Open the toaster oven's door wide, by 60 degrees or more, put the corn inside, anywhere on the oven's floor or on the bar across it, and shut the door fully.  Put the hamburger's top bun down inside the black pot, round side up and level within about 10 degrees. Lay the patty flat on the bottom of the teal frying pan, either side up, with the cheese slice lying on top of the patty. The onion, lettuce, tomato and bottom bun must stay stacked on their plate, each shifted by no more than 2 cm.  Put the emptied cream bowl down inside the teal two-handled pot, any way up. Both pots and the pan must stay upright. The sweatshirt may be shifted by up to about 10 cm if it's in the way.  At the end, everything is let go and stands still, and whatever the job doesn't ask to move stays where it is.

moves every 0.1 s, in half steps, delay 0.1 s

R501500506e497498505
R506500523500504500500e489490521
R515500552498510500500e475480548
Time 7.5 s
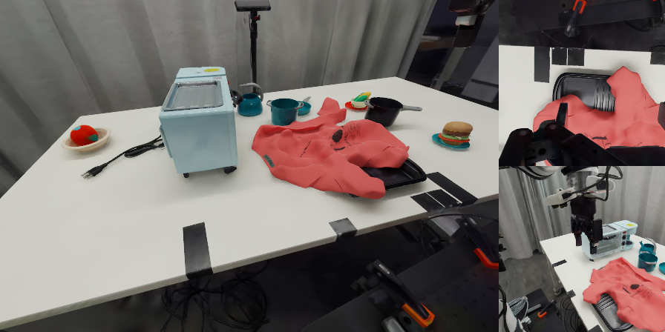C539 R585517332514599494405512472089e611437223

R528500588499518502500e461468582
R544504627497526503500e450460622
R562516658495532505500e447458660
R583534683493538506500e452464695
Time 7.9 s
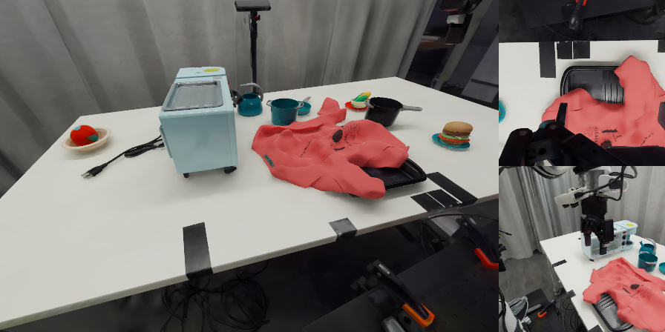C539 R589517341513599493403512480089e607434231

R607554700491542506500e465478723
R632578706491544506500e482498743
R656600706491546506500e505522750
R614580651493532506500e512526689
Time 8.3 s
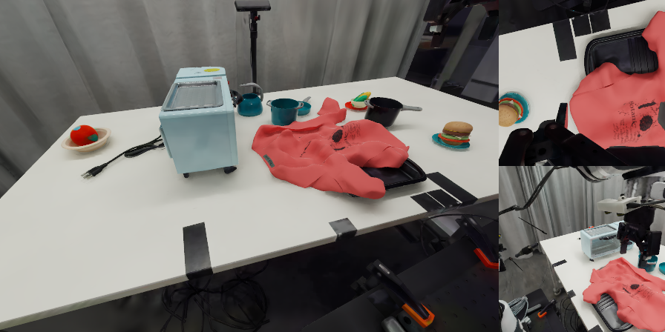C539 R606525366510599489400510500089e602431256

R630592643495532505500e527544683
R646606633497534505500e545562674
R680626628499538504500e566582675
R702648615499540504500e584600673
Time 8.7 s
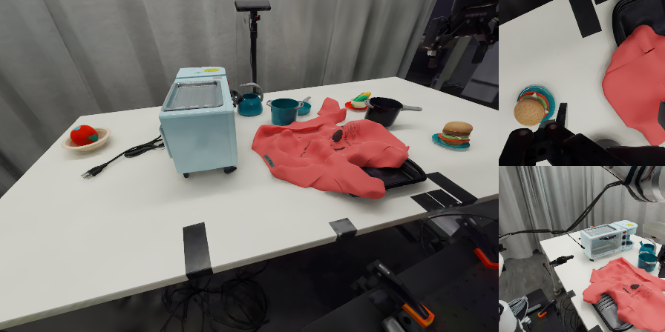C539 R628540385507599484402509517089e606436283

R643614586499528504500e567582628
R631614570499526504500e571588610
R620606559501522504500e568588592
R621602548503522503500e569586578
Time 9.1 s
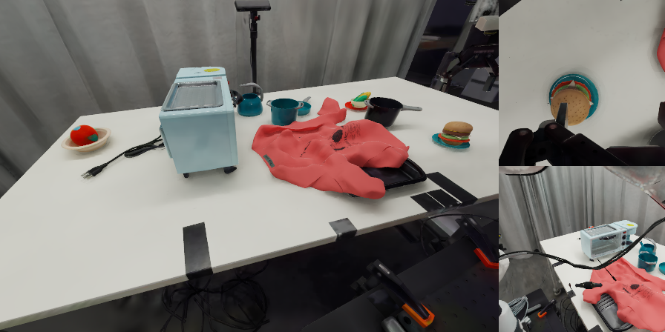C539 R654560394503598481406510532089e616447302

R611594538503522503500e565580564
R581570529503516503500e550564545
R544538528503510503500e530542530
R515512527505504503500
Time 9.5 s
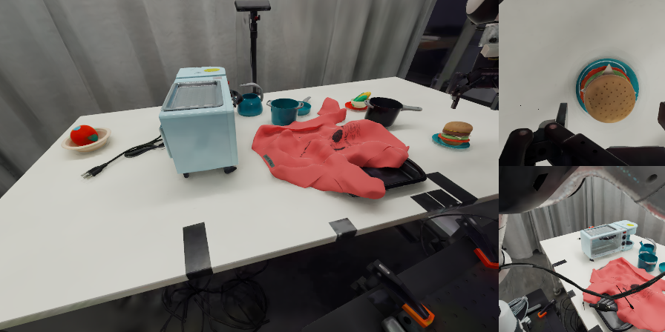C539 R670574396501598480409510541089e624457310

R498494525505502503500
R495490520
R496490516
R497494511
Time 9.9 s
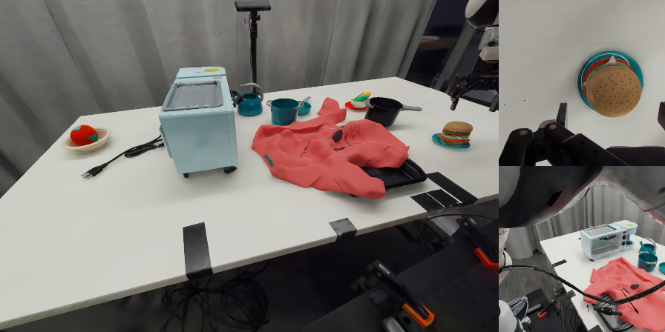C539 R671575398501598481410509542089e625459312

R498496507
R499498502
hold
hold
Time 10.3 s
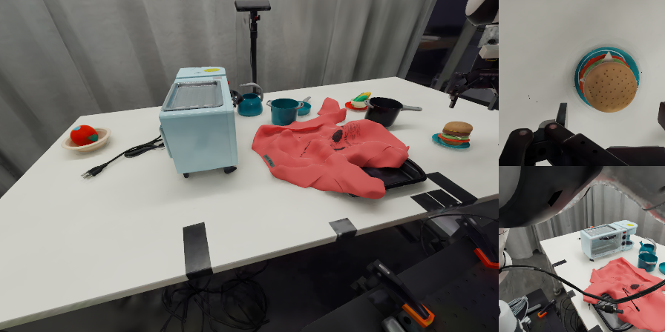C539 R671574399500598482410508543089e625459312

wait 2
R495524495497498503500
R490548492495498503500
R487564491495498503500
R492568492
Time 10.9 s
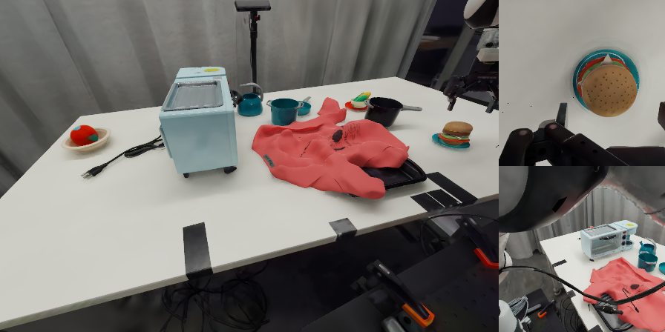C539 R670578398499598480410507543089e626461313

R497556497
R502542500
R503526503
R503518503
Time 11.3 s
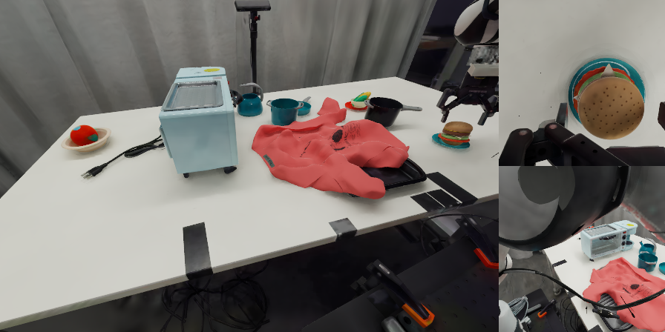C539 R669586397497597478410507542089e627464315

R503512503
R503510503
R503508503
R503506503
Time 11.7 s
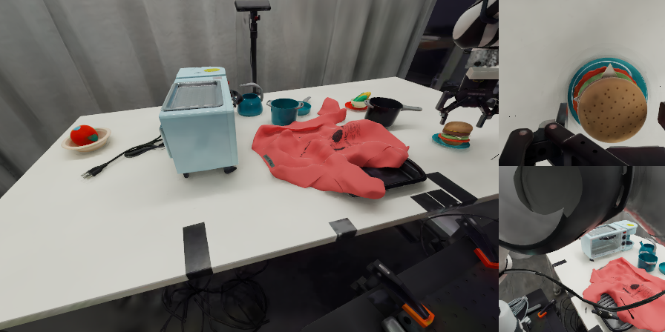C539 R669588397497597478410507542089e627465316

R503504503
R503504503
R500504500504498499460
R499502496502498500460
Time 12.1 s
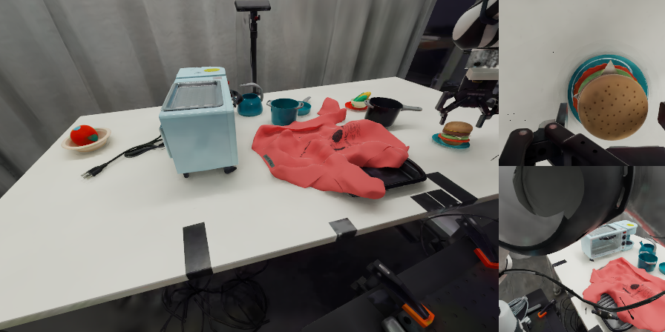C539 R669588397498598479410507542087e627465316

R499502494500500500460
R499498494500500500460
R499496496500500500460
R499498496500500500460
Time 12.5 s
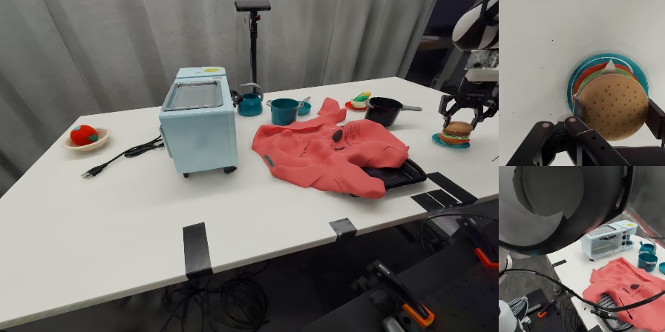C539 R669589397498598480409507542063e627465316

R499498496500500500460
R499498496500500500460
R499498496
R499498496
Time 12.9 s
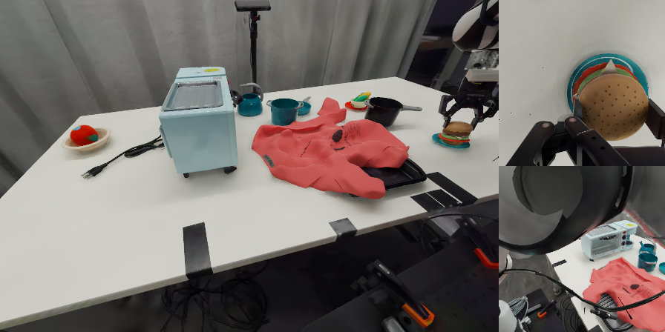C539 R669589397498598480409507542063e627465316

R499498496
hold
R500482502
R500464506
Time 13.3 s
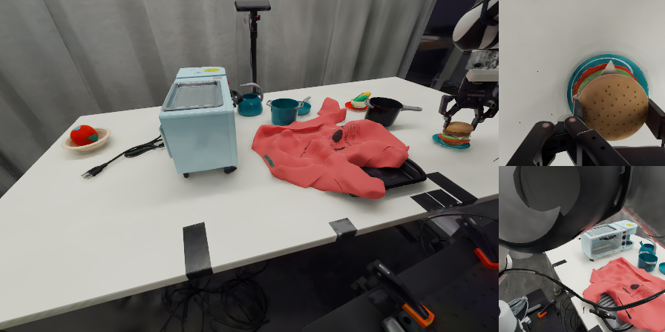C539 R669588397498598480409507542063e627464315

R497440511
R492422510
R484394510
R476374512
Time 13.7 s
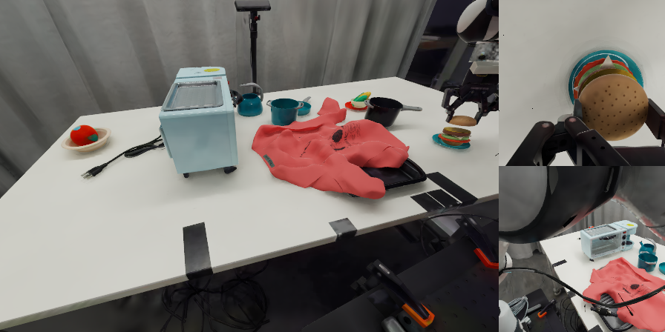C539 R669582398499598481410507542063e626462313

R478400510
R483434508
R489472505
R494494501494500501490
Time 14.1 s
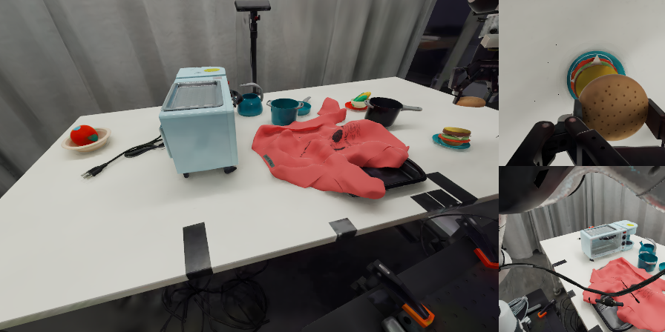C539 R667568399498598482409506542063e624456310

R494502501494500501490
R495502503494500501490
R498500507
R500500510
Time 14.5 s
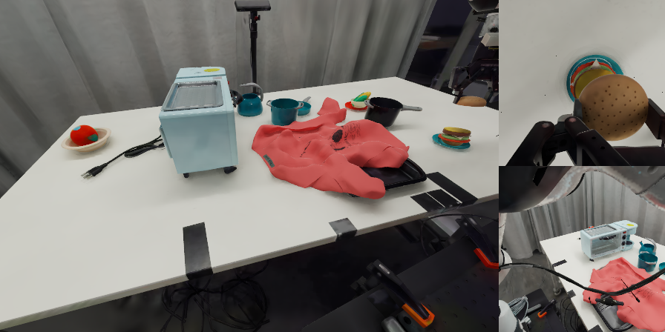C539 R666568398498598480409506541063e624456310

R502500510
R504500507
R503500503
hold
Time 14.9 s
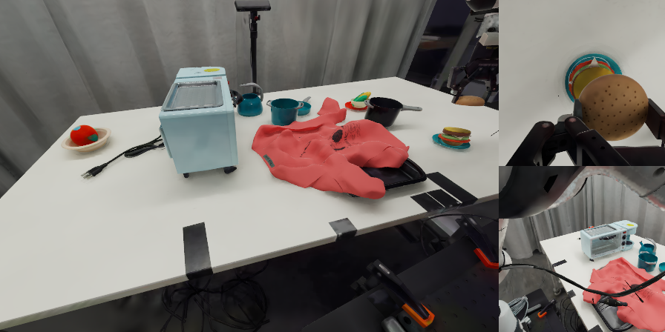C539 R666568399498598479409506541063e624458311

hold
hold
hold
R461504549508492498490e487512516
R364512657524468498490e457544550
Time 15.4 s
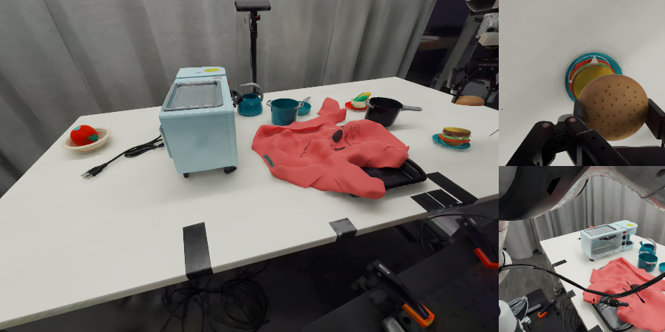C539 R666568400498598479409506541063e623458312

R369514652522468499490e457544550
R286524716535452500490e432572573
R349524657527466500490e450558556
R357522645527468501490e455560550
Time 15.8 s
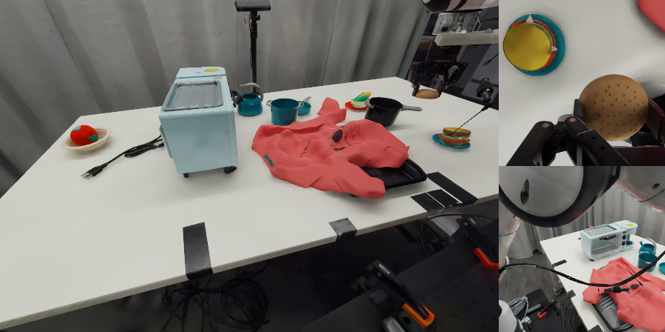C539 R642568422500599490403503526063e617463317

R424516591517480502490e477542532
R471510559513488503490
R500504535509492502490
R512502522509494502490
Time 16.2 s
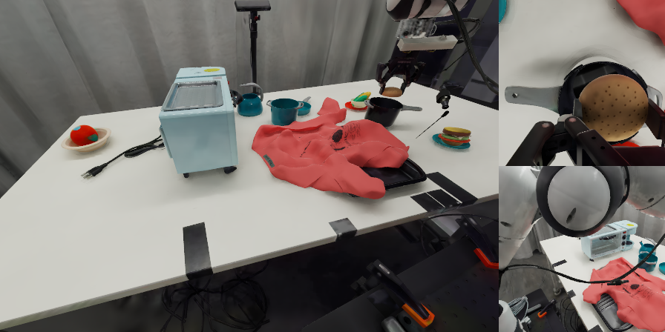C539 R627571434501600497401502517063e611469322

R510502516507496502490
R507502513507496502490
R505502511505498503490
R502504508
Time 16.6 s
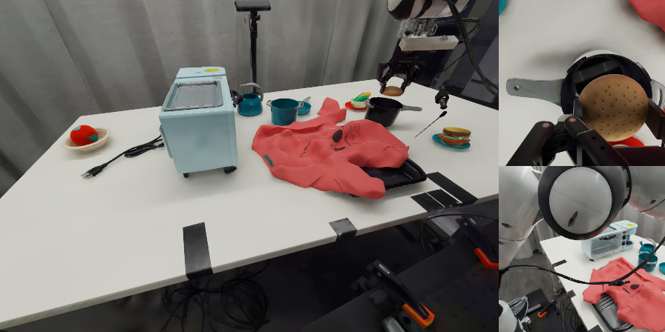C539 R629571436501600499401501515063e612469323

R499502504
hold
hold
hold
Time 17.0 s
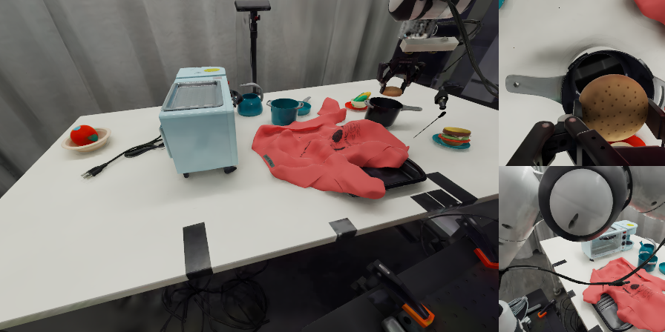C539 R629571437500600500401500515063e612470323

hold
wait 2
R502528501
R501556504
R501580506
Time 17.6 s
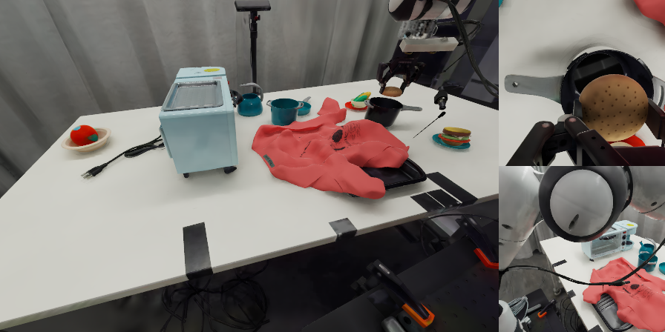C539 R629572437500600500401500515063e612471323

R501592504
R501580504
R501562504
R501538504
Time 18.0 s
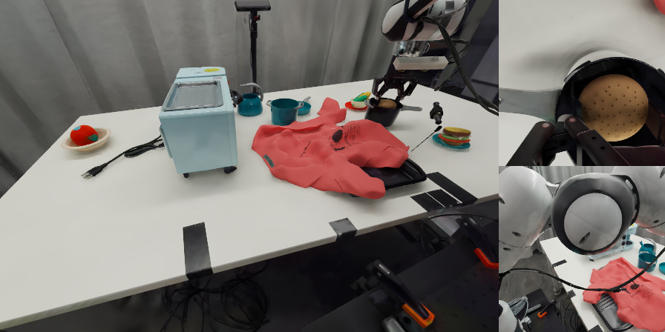C539 R629585437499600499401500515063e613476326

R501520504
R501510504
R501508504
R500504502
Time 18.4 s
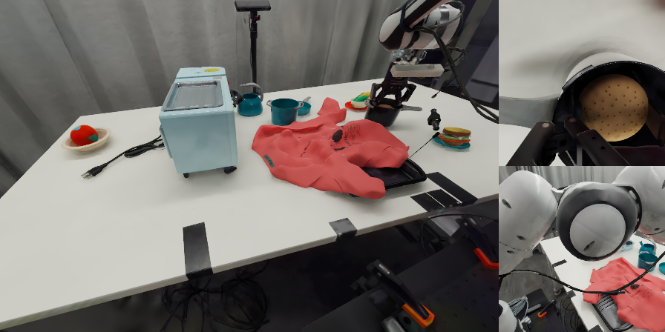C539 R629589437499600499401499515063e613478327

R500504502
hold
hold
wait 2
R500502502500500498514
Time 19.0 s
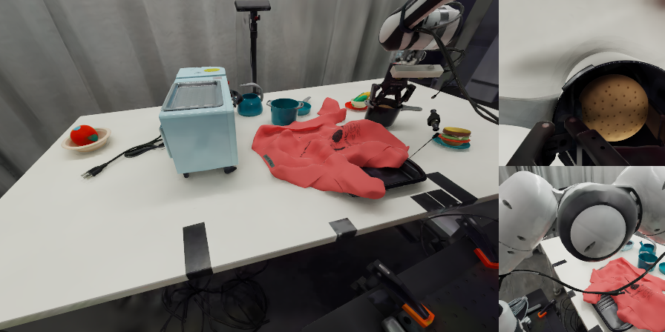C539 R629589437499600500401499515063e613478327

R500500502500500498512
R500500500500500498512
R500500500500500498505
R500476498
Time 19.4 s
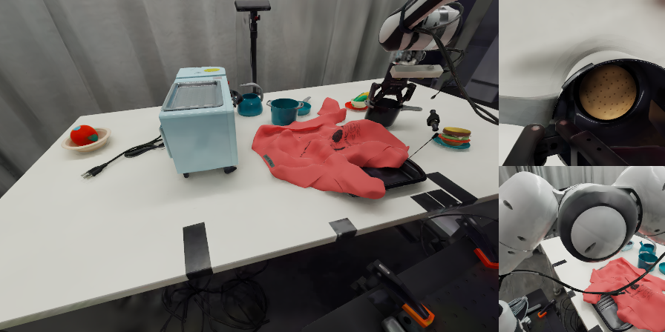C539 R629589437499600500401499515075e613479327

R500454498
R500428498
R498408490
R496388483496500499514
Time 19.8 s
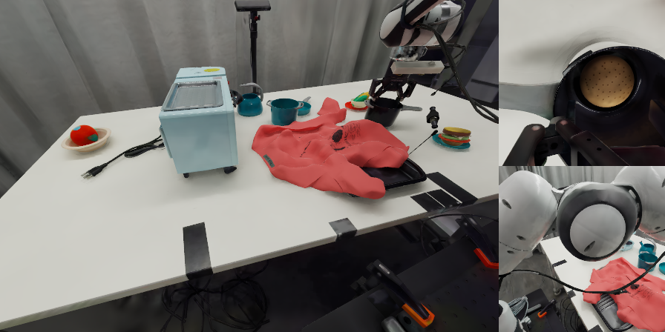C539 R629585440500600502401499515075e613477327

R497376478494500500514
R496406476494500500512
R496440474494500500500
R496474474494500500500
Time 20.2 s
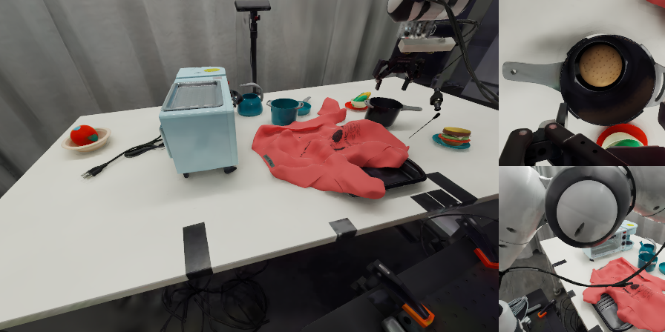C539 R629570440500600503401500515089e612472324

R496494474494500500500
R496500474494500500500
R496500476494500500500
R497496478494500500500
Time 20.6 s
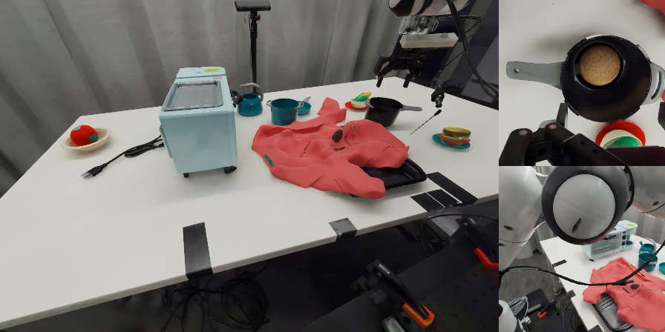C539 R629569440500600502401500515089e612471324

R498494484
R499492488
R500492494
R503496495
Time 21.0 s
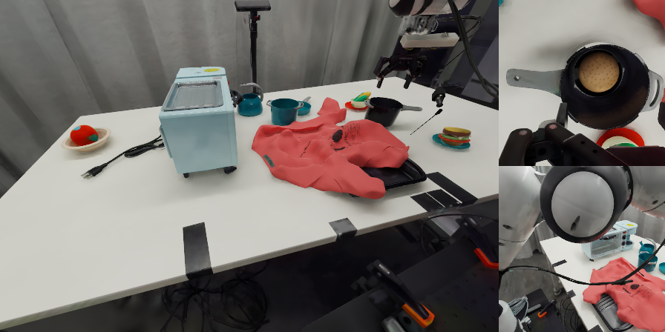C539 R629568438500600500401500515089e612470323

hold
hold
R502502501
R503502503
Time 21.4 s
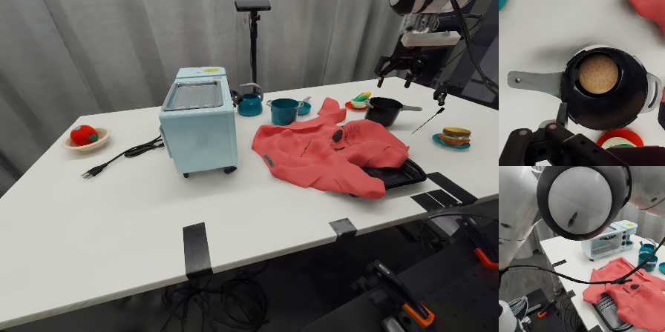C539 R629568437500600499401500515089e612469323

R503500503
R503500503
R503500503
R503500503
R503500503
R503500503
R501500504
hold
R499500504
R505502503e500500500
R522506499505504497500e505492495
R545514491509508494500e509480485
R571522478514512490500e515466476
R593528458517514487500e519450462
R606528437519516487500e522436449
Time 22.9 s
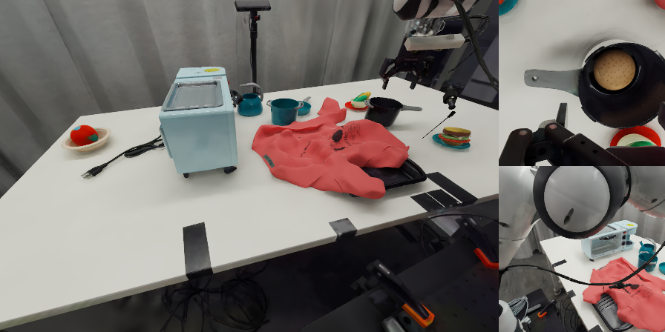C539 R636570437505600503402504519089e613468322

R610524413521518486500e524424438
R607520393524518488500e521416427
R595516375526518489500e517412419
R579512363526516489500e514412414
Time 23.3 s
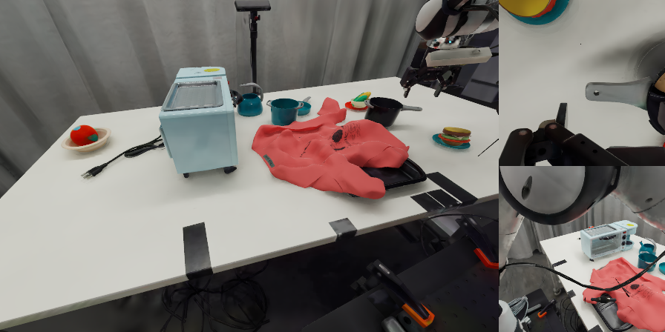C539 R655575429514598513405510528089e616461316

R560508353527514491500e509416411
R540504354526514496500e505422414
R523498360524512498500e502430417
R510494376522510499500e500440426
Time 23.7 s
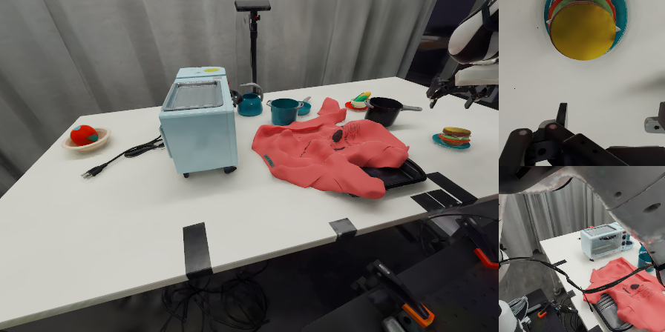C539 R667578411521595524408510537089e619452307

R499490397518506500500e499452436
R494488425513504501500e498464451
R491488455509502502500e498476466
R494486477506502500500
